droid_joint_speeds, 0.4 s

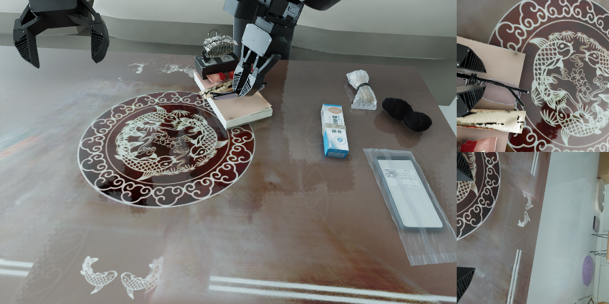R joints 9 -10 -17 -115 9 44 41, 472 -337 191, 78 23 -58, 28 -96 0, 94. L joints -36 27 -78 -101 70 51 38, 310 -41 55, 29 -33 -90, -75 -66 0, 16. Camera 893 -14 493, -66 -7 -75, -11 99 1

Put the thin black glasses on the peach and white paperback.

[0.00, 0.00, 0.00, 0.00, 0.00, 0.00, 0.00, 0.00, 0.00, -0.03, -0.04, 0.07, -0.07, -0.04, -0.06, 0.70]
